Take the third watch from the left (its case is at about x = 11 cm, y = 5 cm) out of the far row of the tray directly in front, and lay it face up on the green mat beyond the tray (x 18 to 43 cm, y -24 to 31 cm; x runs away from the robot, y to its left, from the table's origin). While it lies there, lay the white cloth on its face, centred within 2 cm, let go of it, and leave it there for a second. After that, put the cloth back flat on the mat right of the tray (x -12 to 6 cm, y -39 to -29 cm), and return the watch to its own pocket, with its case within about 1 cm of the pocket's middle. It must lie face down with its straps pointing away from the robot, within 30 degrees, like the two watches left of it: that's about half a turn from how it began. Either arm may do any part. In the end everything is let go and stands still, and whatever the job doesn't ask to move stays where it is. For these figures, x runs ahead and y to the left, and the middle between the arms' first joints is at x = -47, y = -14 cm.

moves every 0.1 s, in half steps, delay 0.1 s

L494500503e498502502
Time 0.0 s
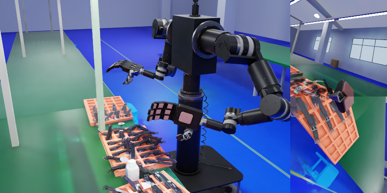C519 R453667804414538466463500593117e551658847 L535665583426563474558578523122e657630565

L482502515502504500500e493510507
L464504530504508499500e488518512
L447504540506512499500e479528519
L433504551508514499500e474536526
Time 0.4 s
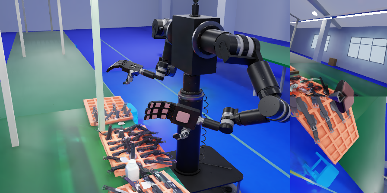C519 R453667804414538466463500593117e551658847 L528666589426564481560577522122e654634568

L424504558508514497500e465542534
L414506563509516495500e460546540
L407506565511516492500e452550546
L402508561511512490500e445550553
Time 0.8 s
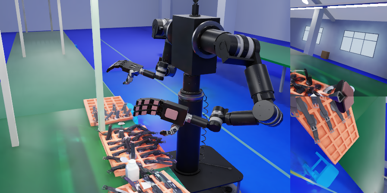C519 R453667804414538466463500593117e551658847 L512668601427568493565573520122e647642575

L401508557510510488500e440550560
L405512553512510484500e438546562
L410516544515506480500e435542566
L414518535517502475500e430538571
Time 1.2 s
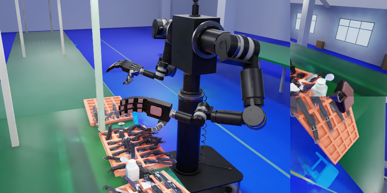C519 R453667804414538466463500593117e551658847 L492671613435576505575562520122e635652587

L423520528518500475500e430530573
L433526524520496471500e428524575
L446530520522494468500e429520579
L460534518523490466500e433512577
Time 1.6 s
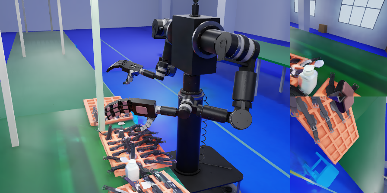C519 R453667804414538466463500593117e551658847 L475678620456588518588537530122e618658605

L473536520527488464500e434506573
L485534520527488466500e438500570
L495534523527488468500e447496565
L506534529527490466500e449492562
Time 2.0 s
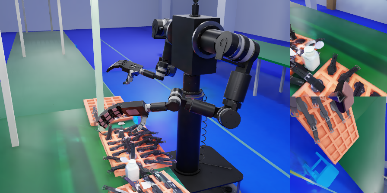C519 R453667804414538466463500593117e551658847 L472687624479591535590504543122e605659620

L513526530526490470500e456490555
L517522534524490472500e463488550
L519518532520492475500e468488541
L516514528515492480500e474490532
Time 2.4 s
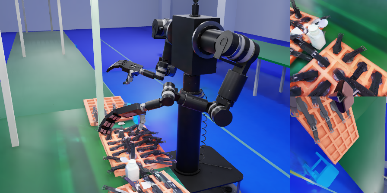C519 R453667804414538466463500593117e551658847 L476693631496586550585476547122e597657630

L513510520512494486500e483492525
L508504511507498493500e492496513
L503500506e497498505
hold
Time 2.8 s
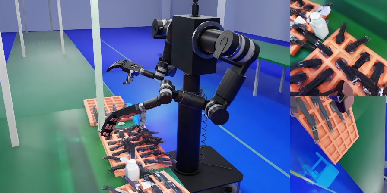C519 R453667804414538466463500593117e551658847 L478694634501583555581467548122e594656634

hold
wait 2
L500512500500500500484
L500522500500500500484
L500524500
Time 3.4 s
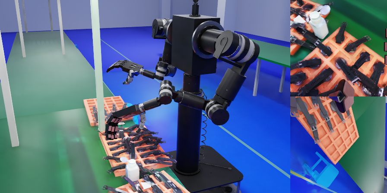C519 R453667804414538466463500593117e551658847 L478696634501583555581468548106e595656634

L500520502
L500518502500500500490
L500516500500500500490
L502514500
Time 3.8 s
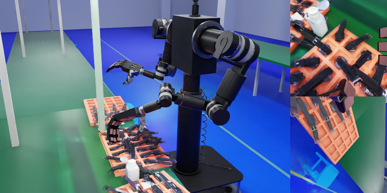C519 R453667804414538466463500593117e551658847 L478699634500583555581468548096e596656634

L502514500
L500514500
L500512502
L500508502
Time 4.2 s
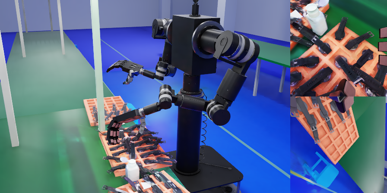C519 R453667804414538466463500593117e551658847 L478702634500583555581468548096e596656634

L500508500500500500490
L500508500500500500490
L500508500
L500508500
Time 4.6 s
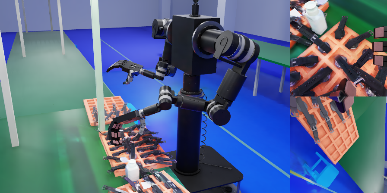C519 R453667804414538466463500593117e551658847 L478704635501583555581468548086e596656633

L502506500
L502506500
L500506500
L500506500
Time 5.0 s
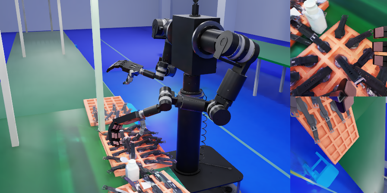C519 R453667804414538466463500593117e551658847 L478705635501583555581468548086e597657633

L500504500
L500504500
L500506500
L500506500
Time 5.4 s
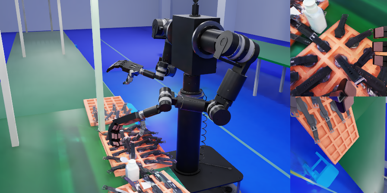C519 R453667804414538466463500593117e551658847 L478706635501583555581468548086e597657633

L500504500
L500504500
L500506500
L500506500
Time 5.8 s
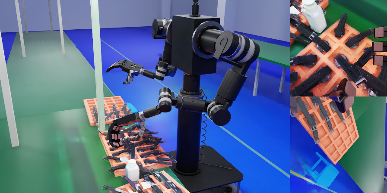C519 R453667804414538466463500593117e551658847 L478707635501583555581468548086e597657633

hold
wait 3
L500502502
L500504502
L500504500
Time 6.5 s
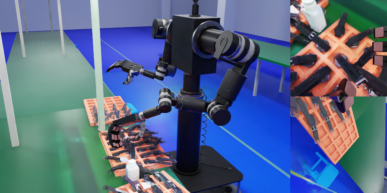C519 R453667804414538466463500593117e551658847 L478708635501583555581468548086e597657633

L498504500
L498504502
L500504502
L500504500
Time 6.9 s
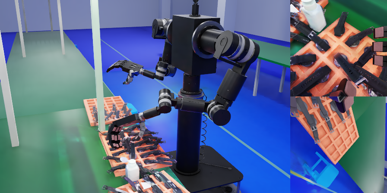C519 R453667804414538466463500593117e551658847 L478709635501583555581468548086e597657633

L498504500
L498504502
L500504502
L500506500
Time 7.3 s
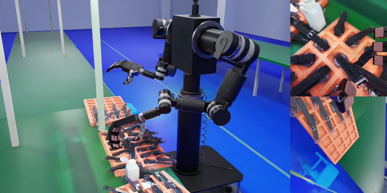C519 R453667804414538466463500593117e551658847 L477709635501583555581468548086e597657633

L500506500
L500504500
L498504500
L498506502
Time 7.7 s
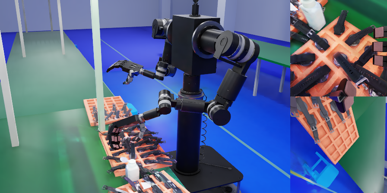C519 R453667804414538466463500593117e551658847 L477711635501583555581468548086e597657633

L500506502
L500504500
L500504500
L500504500
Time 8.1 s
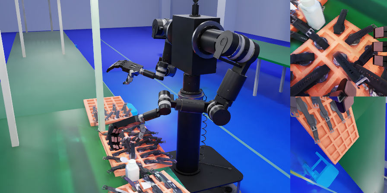C519 R453667804414538466463500593117e551658847 L477712635501583555581468548086e597657633

L502506500
L502506498e498498510
L502504498e498498510
L502502500
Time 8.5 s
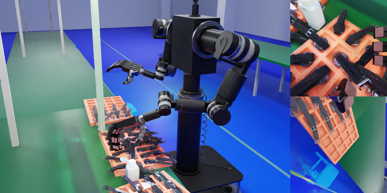C519 R453667804414538466463500593117e551658847 L477713635501583555581468548086e597657633

L504500497
L503500495
L503502495
L504502497
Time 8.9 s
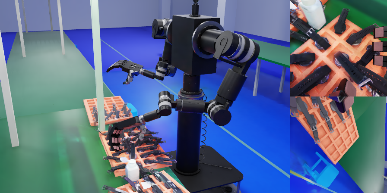C519 R453667804414538466463500593117e551658847 L478713634501583555581468548086e597657633

hold
L502500498
L501500496
L501502496
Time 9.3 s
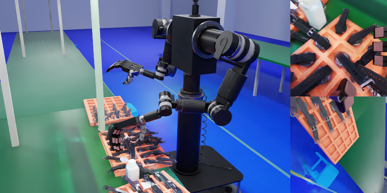C519 R453667804414538466463500593117e551658847 L479713634501583555581468548086e598657633

L503500495
L503500495
L503500495
L503500495
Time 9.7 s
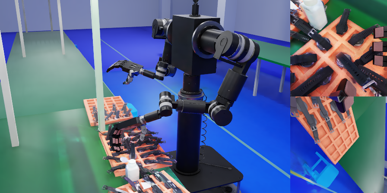C519 R453667804414538466463500593117e551658847 L479713633501583555581468548086e598657632

hold
L502502498
L501502496
L501500496
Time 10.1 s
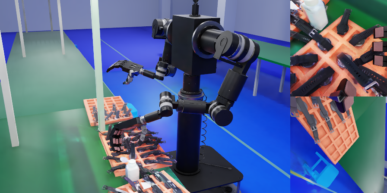C519 R453667804414538466463500593117e551658847 L480713632501583555581468548086e599657632

L501500496
L503500495
L503500495
L501500496
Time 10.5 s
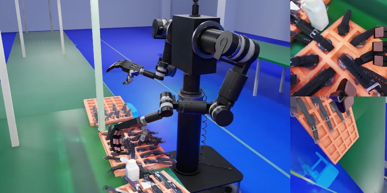C519 R453667804414538466463500593117e551658847 L480713631501583555581468548086e599657631

L501500496
L501500496
L501500496
L501500494
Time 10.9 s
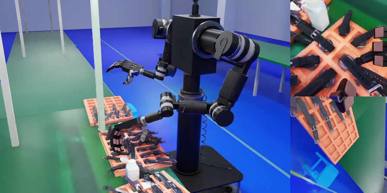C519 R453667804414538466463500593117e551658847 L480713631501583555581468548086e599657630

L501502494
L501502496
L501500496
L501500494
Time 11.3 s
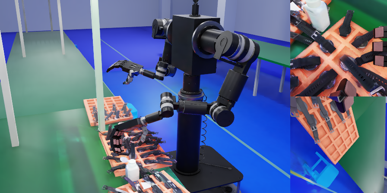C519 R453667804414538466463500593117e551658847 L480713630501583555581468548086e600658630

L501500496
L501500496
L501500496
L501500496
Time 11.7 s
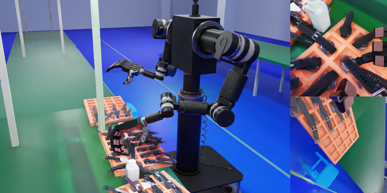C519 R453667804414538466463500593117e551658847 L481713629501583555581468548086e600658629

L501502494
L499502494
L499500494e497498507
L501500496e497498507
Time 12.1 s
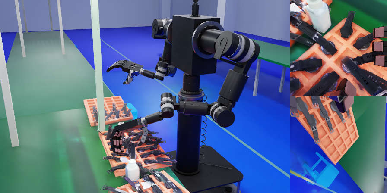C519 R453667804414538466463500593117e551658847 L481713627501584555582468548086e600658628

L502500498
L499500496
L499500496
L499500496
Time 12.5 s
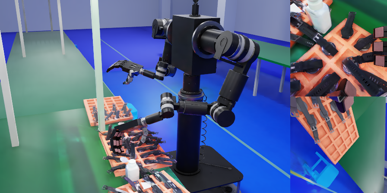C519 R453667804414538466463500593117e551658847 L481713627501583555581468548086e600658629

L499500494
L499500494
L499500494
L499500494
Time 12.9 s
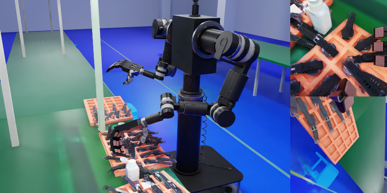C519 R453667804414538466463500593117e551658847 L481713626501583555581468548086e600658628

L501500496
L499500496
L499502496
L499500494
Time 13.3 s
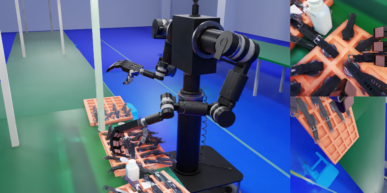C519 R453667804414538466463500593117e551658847 L481713625501583555581468548086e599658627

L499500494
L499500494
L499500496
L499500496
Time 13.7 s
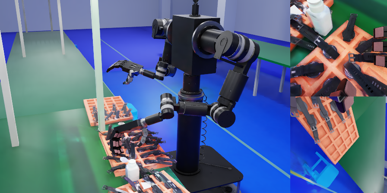C519 R453667804414538466463500593117e551658847 L481713624501583555581468548086e599658626

L497500496
L497500494
L499500494
L499502494
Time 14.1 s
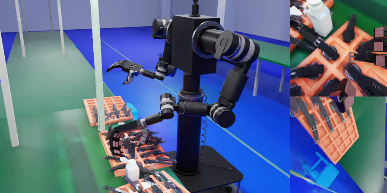C519 R453667804414538466463500593117e551658847 L480713623501583555581468548086e599658626

L497502496
L497500496
L499500494
L499500494
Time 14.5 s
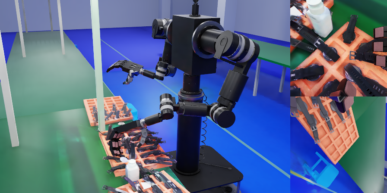C519 R453667804414538466463500593117e551658847 L480713622501583555581468548086e598658625

L497500496
L497500496
L497500496
L497500496
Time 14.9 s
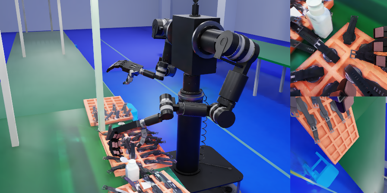C519 R453667804414538466463500593117e551658847 L479713621501583555581468548086e598658624

L497500494
L497500494
L499500494
L499500496
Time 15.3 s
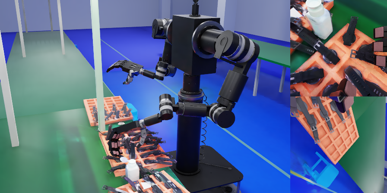C519 R453667804414538466463500593117e551658847 L479713620501583555581468548086e598658623

L497500496
hold
hold
hold
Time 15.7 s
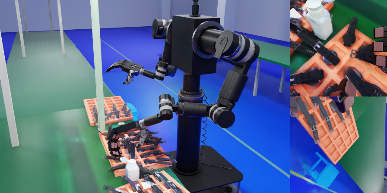C519 R453667804414538466463500593117e551658847 L479713620501583555581468548086e597658623

hold
L502484502
L503466506
L497468505499506504500
L490478501497512509500
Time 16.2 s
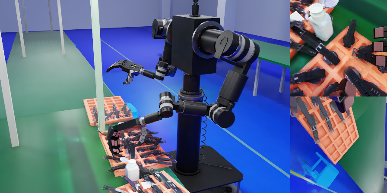C519 R453667804414538466463500593117e551658847 L479708621501584555583469547086e597657621

L483490494498520512500
L476498491496528517500
L476502487496528517500
L478502489498524516500
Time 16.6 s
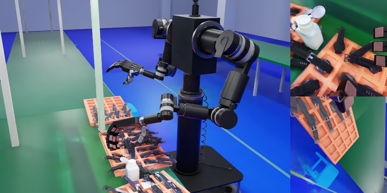C519 R453667804414538466463500593117e551658847 L474707620501585552593480530086e598657610

L487500492500514510500
L487502494499514508500
L483502494498520512500
L485502494498518510500
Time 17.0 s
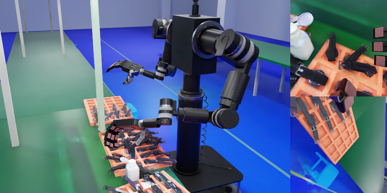C519 R453667804414538466463500593117e551658847 L471707618500586551598490517086e596655600

L487504496499516508505
L487506496500516510505
L489506494501514508500
L491504495501512506500
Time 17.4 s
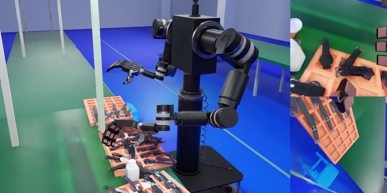C519 R453667804414538466463500593117e551658847 L468708618500587550600497505091e592653595

L491504495501510506500
L493506497501510506500
L493504497501510506500
L494504499501508504500
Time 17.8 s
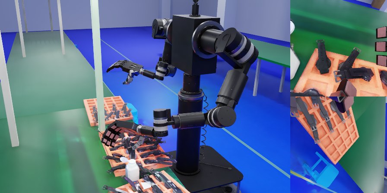C519 R453667804414538466463500593117e551658847 L467709617500587550600501498091e589651593

L494504499501508504500
L494504499501508504500
L496504499
L496502499500504502500
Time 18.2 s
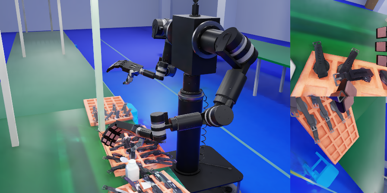C519 R453667804414538466463500593117e551658847 L466710617500587550600504492091e585650592

L496504499501506504500
L496504499502506502500
L498502500502506502500
L496502499
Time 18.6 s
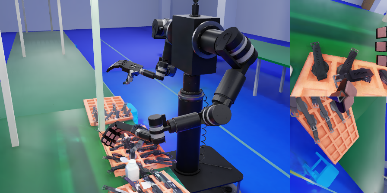C519 R453667804414538466463500593117e551658847 L465711616501586551599507487091e581648591

L496504499500504502500
L498504500499506504500
L498502498500506502500
L496502499500504502500
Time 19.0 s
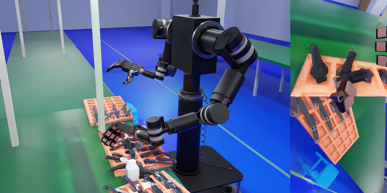C519 R453667804414538466463500593117e551658847 L465712616501586551598508483091e578647591

L494502499501504504500
L498504500500506502500
hold
hold
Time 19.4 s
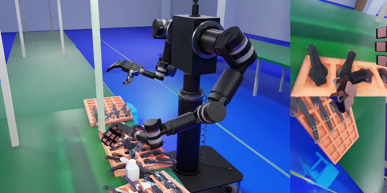C519 R453667804414538466463500593117e551658847 L464712616501586551598510481091e575645590

hold
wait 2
L498502498
L498504498
L498504498
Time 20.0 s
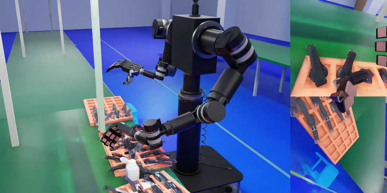C519 R453667804414538466463500593117e551658847 L464713616501586551598510480091e574644590

L498502498
L496502499
L496504499
L498502498
